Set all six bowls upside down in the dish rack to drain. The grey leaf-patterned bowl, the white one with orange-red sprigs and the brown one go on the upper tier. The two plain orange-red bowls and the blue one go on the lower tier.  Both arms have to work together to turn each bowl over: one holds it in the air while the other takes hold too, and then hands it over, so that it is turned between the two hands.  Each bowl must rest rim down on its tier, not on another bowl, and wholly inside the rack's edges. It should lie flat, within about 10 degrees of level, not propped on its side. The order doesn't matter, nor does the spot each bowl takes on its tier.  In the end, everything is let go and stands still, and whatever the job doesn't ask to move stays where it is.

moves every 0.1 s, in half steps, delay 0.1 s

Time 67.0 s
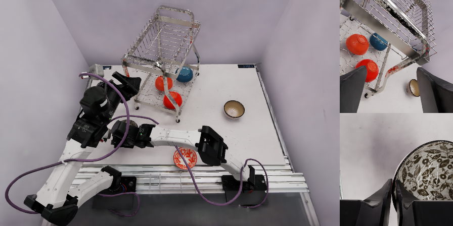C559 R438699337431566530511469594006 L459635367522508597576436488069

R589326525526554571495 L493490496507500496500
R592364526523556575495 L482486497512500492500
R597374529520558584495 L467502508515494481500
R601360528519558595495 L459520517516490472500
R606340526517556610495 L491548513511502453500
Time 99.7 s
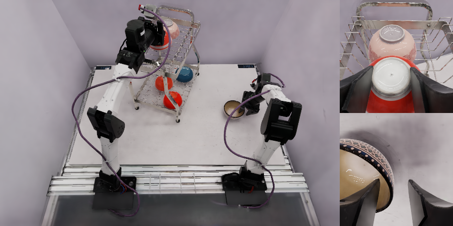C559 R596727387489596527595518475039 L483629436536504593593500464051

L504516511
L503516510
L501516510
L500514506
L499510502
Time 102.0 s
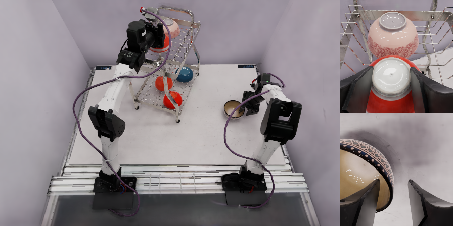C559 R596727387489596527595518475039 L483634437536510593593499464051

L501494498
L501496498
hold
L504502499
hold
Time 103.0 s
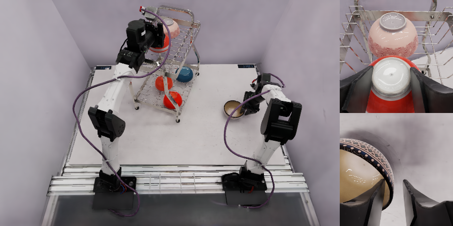C559 R595727387488596527595519475006 L483632436536509593593499464068

R502500499499500498494 L492468481502500499500
R501496498499500498494 L489470472
R501494498499500498494 L487488466494500502500
R500474492498500499494 L484494455490500503500
R498456486496500499494 L479484444490500503500
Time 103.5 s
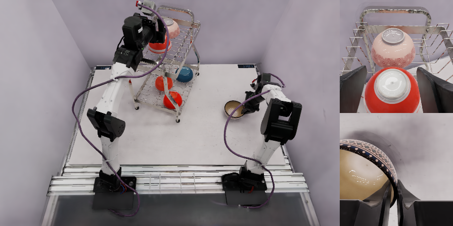C559 R595727387488596527595519475006 L482624434536503593593499464069

R493412490503498503494 L472466423492500502500
R484370496512496505494 L468458409494500502500
R455324510540488513494 L463450380494500495500
R425292515561480521494 L458440358495500491500
R387300499575468531494 L462450336492502481500
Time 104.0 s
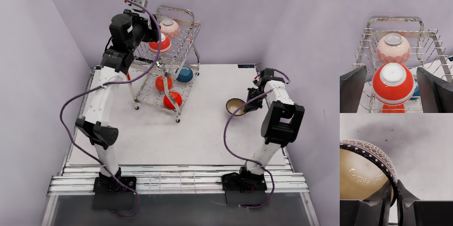C559 R594710384488594531595520476006 L475609417536498593593499464069

R358322487581458538494 L470462327490504474500
R339360474581446540494 L485504335483506465500
R335378475585440539494 L495536355478508461500
R337378481594434534494 L509568378471512453500
R340366484604430531494 L518580394469514447500
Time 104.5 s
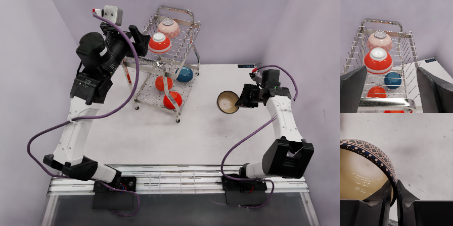C559 R570689375462572559592539511006 L471599382539489591589481459069

R341358480613428526494 L529594410464518438500
R344350475618426522494 L537600417459522429500
R346348468621426519494 L544610432453524422500
R350344460625428518494 L549618443448526418500
R357352456623434519494 L556632451439530412500
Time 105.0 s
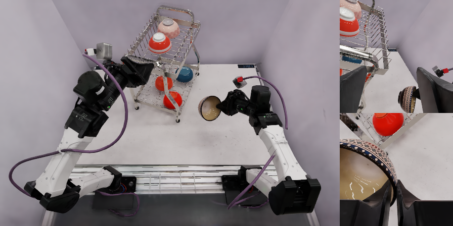C559 R543676367431532565572527563006 L476615363548490587568441456069

R363358450620438522494 L563640453434532407500
R382366449608448523494 L566652457425534406500
R400372447597458524494 L570656455421536407500
R428386457579470524494 L562650464423532421500
R450406465561480521494 L555642468430528436500
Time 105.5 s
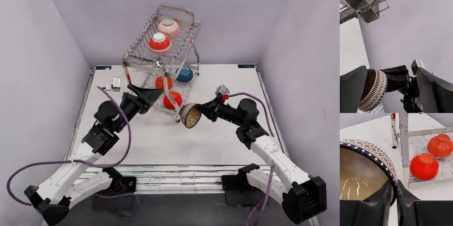C559 R520666357411499545545497589006 L486644354559498580522404481069

R476424482545490517494 L539608476446520454500
R488434489534494515494 L527584479459514469500
R496442495529496512494 L515552487473510481500
R496446495524496511494 L510538491483506491500
R496448495522498512494 L506538494487504498500
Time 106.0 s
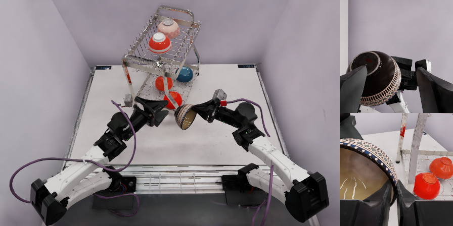C559 R518663356409492542542489590006 L491655352565500576501400500069

R497450497522498512494 L505542496488504502500
R496452495522498510494 L505546496488504502500
R496458495517498509494 L505548496489504504500
R498468494514498506494 L505544496489502504500
R499474496510498505494 L503526497492502502500
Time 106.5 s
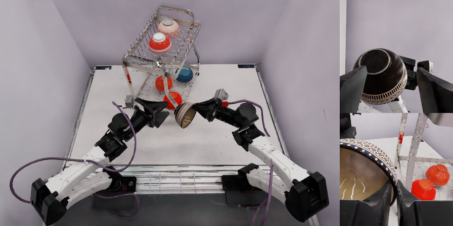C559 R517659355410487540542485589006 L491659351566503575500400504069

R499482498507498504494 L502512499
R499488498 L500508500
R500494500 L500508500
L500508500
L501506502
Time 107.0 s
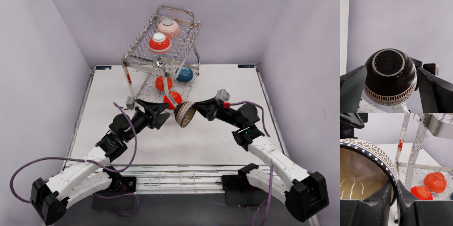C559 R517656355409483538541481589006 L491659351567503574500400505069

L499506502
L499504502
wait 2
L511498507502498501500
L517492516504498501500
L534498523
L547498531505496503500
L547482517508496500500
L537462505511496495500
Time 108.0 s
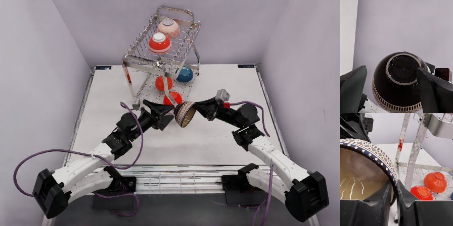C559 R517656355409484538541482589006 L499669353568513573507401512069

L517444501516496491500
L511434496517500488500
L511436495517504488500
R501504502 L511440495515504489500
R501504502 L511440495515504489500
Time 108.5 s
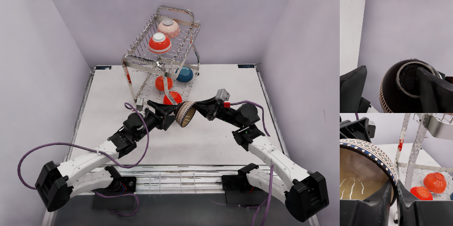C559 R517656355409483538541481589006 L499669354564513575507401512069

R501504502 L510440493515504489500
R501504502 L510446493514504491500
R501504502 L508460493510506493500
R501504502 L508476491507506496500
R501504502 L506492492504506499500
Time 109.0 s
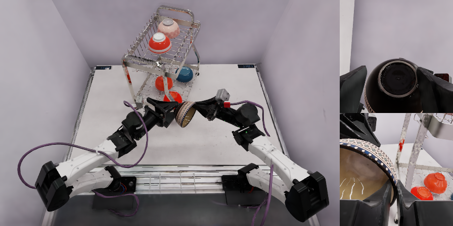C559 R517656355409484538541482590006 L501660353567504574501400504069

L495510504
L494512506
L494512506
L495512506
L497512503
L497512503
L497512503
L497512503
L497512503
L497510503496498501495
L497512503497498503495
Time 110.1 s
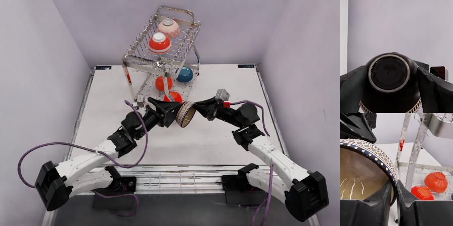C559 R517656355409484538541482590006 L502660353568504574502400503069

L497510503497498503490
L498508501498498501490
L498506501498498501490
L499504498500500500490
L501504498500500500490
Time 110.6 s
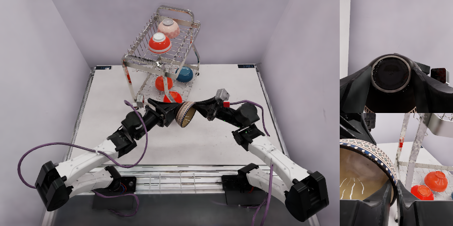C559 R517656355409484539541483590006 L501661354567505574502400505055

L501504498501500502495
L501502498502502501490
L500502500503500503495
L500502500503500503495
L501500498503502503490
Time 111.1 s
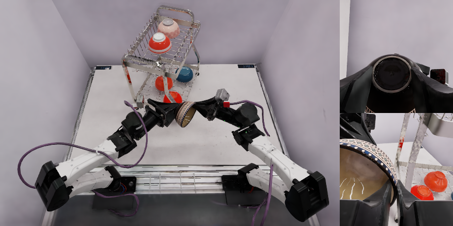C559 R517656355409484539541482589006 L501661354566505575501400506053

L500500500503500503495
R501500498500500500534 L500500500503500503460
R502500499500500500534 L501500498503502503460
R502496493502500499529 L499498498502502501460
R501502491 L499474498501502491490
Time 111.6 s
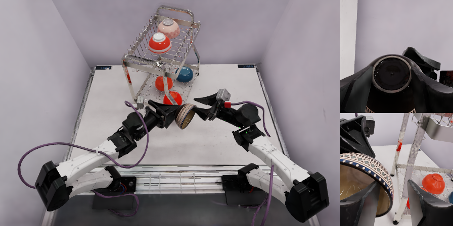C559 R517655355410482539542481589039 L501665353566509574507400505053

R513500475500494500500 L492472500503506491490
R526498463502492499500 L482472503503510491490
R546510459499492498500 L463470524504508493490
R559530461494492495500 L449470539504504493490
R542552487485496492500 L450430542512504492490
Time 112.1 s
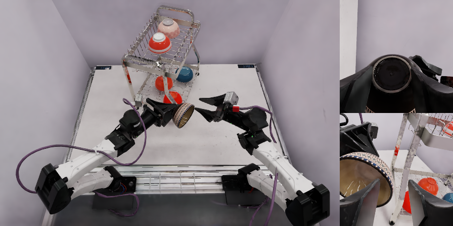C559 R525650350411476539545475586040 L496665357568509573508400505053

R517566509479498492500 L455388539522506491490
R485558513477492493500 L474328531539508490490
R469554509477488493500 L485284527551508489490
R472546504479488494500 L495270525558504492490
R479536500484490495500 L497276524560498498490
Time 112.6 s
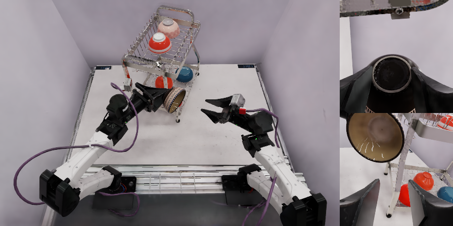C559 R527654351411479540544477587040 L489642366569496573507401487053

R490528501486496496500 L494292535566488511490
R492526500488496495500 L491304545571478520490
R492526500488496495500 L484326555575468533490
R492526500488496495500 L479346561577458541490
R492526500488496495500 L469378570573450553490
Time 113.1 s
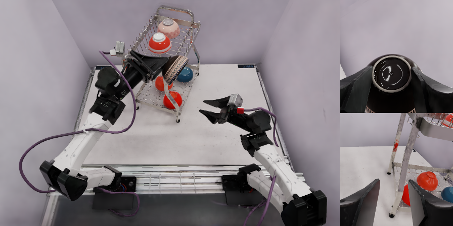C559 R526654351410479539543478587040 L491609374566475570524418448053

R492524502488496495500 L463404576567444561490
R496520501491498497500 L456442581556442573490
R498512501495498497500 L449470585546440580490
R499504498 L444502582531442587490
L441520579521444588490
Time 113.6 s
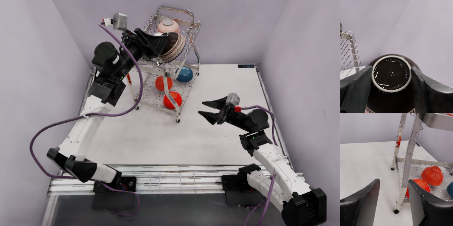C559 R526657351410483540542482589040 L488599388558477578568460438053

L441530568510452581490
L443532559506458574490
L452516542503470551490
L460498527504476534490
L470480511507484515490
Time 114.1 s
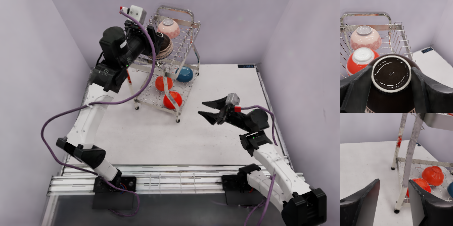C559 R526657351410483539542482589040 L483609399548500588588497452053

L474466504509488503490
L479458500511492496490
L483454499512492492490
L483450499512492490490
L483450499514492490490
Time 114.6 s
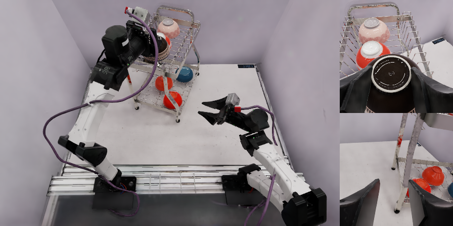C559 R526657351409483539542482589040 L481610399546504589589503454053

L487454498512494490490
L489470499508496491490
L494478500506498492490
L498482499505498494490
L499486498503500495490
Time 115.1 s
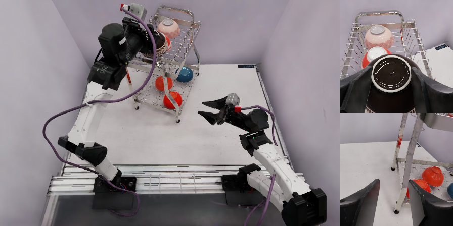C559 R526657351410483539542481589040 L479606399543499590590502457053

L501490498
L503496497
L504502499
L504504499
L504506499
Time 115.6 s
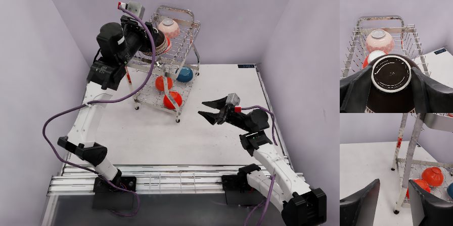C559 R526657351410483539542481589040 L479604399543497590590501457053

L504506499
L504506499
L502506499
L502506499
L502506499
L502506499
L505504509502500499490
L510504518
L516530533496500501490
L523558547487500506490
L524582549480500508490
L519596542473500513490
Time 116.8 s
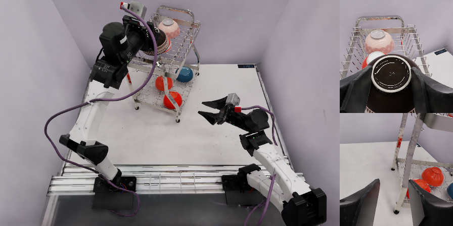C559 R526657351410483539542481589040 L481608404543499590590501457053

L513590527473500513490
L508584519473500513490
L506576513474500512490
L506572513476500511490
L505568511476500511490
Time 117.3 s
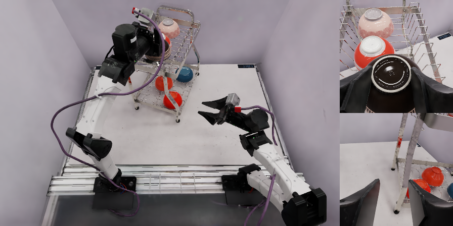C559 R526657351410483539542481589040 L483621408542514589590501457053

L503562510478500509490
L502550508481500508490
L502538506485500507490
L501522504491500505490
L501512502494500502490
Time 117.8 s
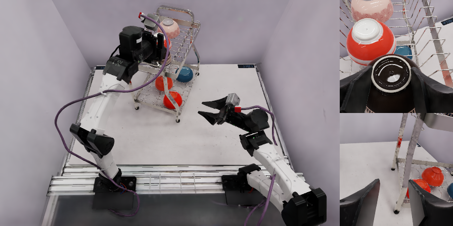C559 R526657351410483539542481589040 L484629409542524588590501457053

L498508501
L498506501
L500506500
L498506501
L498506501
L498506501
L500506500
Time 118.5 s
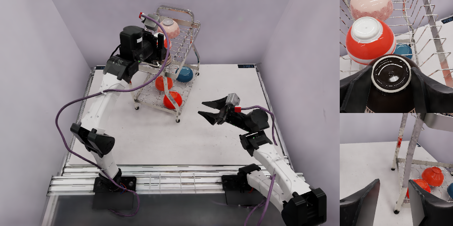C559 R526657351410483539542481589040 L484630409542525588590500457053

hold
hold
hold
hold
hold
L499498498500500500518
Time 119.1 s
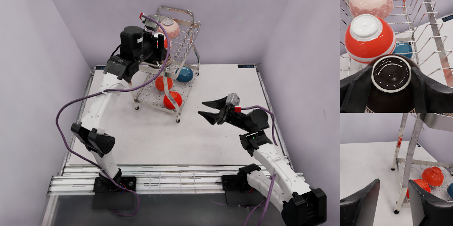C559 R526657351410483539542481589040 L484630409541526587590500457053

L498500499498500501518
L496496495496500501517
L495504491493500504500
L483496465489500505500
L472494442484500509500
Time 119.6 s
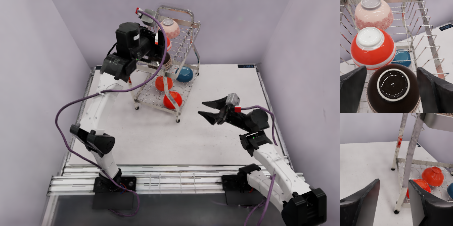C559 R526657351410483539542481589040 L483621408542518589590500457070

L448474407485498507500
L429450379489496505500
L401460361491492505500
L381474357491486505500
L370534377481480508500
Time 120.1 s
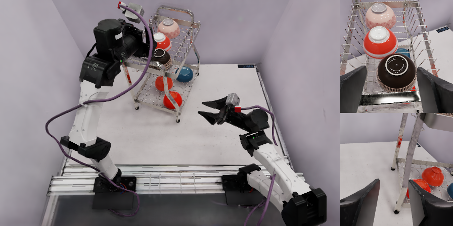C559 R526657351410483539542481589040 L470605388540514591592500460070

L376588404473476513500
L399634445464476513500
L418650473460478514500
L448640499462484512500
L467620514466488511500
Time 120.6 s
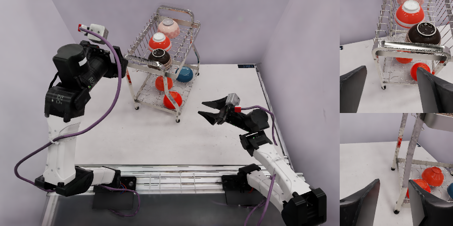C559 R526657351410483539542481589040 L448615373523521595597500476070

L488590514473494508500
L497570509477498507500
L497556505481500506500
L497552505483500505500
L499552504483500505500
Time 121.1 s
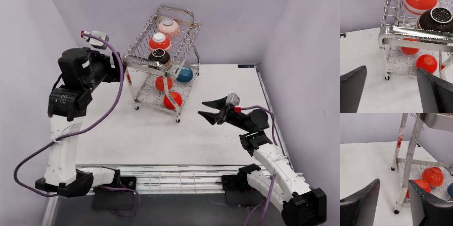C559 R526657351410483539542481589040 L446620374521526594598500478070

L501552504483500505500
L501546502485500505500
L500536500487500504500
L500522500490500503500
L500512500
